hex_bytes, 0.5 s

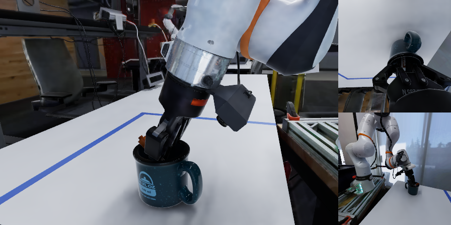R -28 203 372, -36 92 17, -44 0 -90, 34. Camera 273, -1 29 96, 100 4 0

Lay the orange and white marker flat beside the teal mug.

8088007FD8008008009C7
